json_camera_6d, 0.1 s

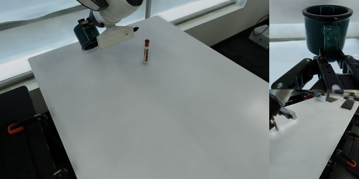R -177 -259 692, -51 -10 86, -80 44 -42, 24. Camera 506, 2 -66 -75
{"arm": {"position": [-0.177, -0.259, 0.692], "rotation": [0.332, 0.895, 0.298, -0.796, 0.435, -0.421], "gripper": 0.024}}

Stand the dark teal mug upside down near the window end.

{"arm": {"position": [-0.148, -0.232, 0.700], "rotation": [0.312, 0.893, 0.325, -0.812, 0.428, -0.396], "gripper": 0.000}}
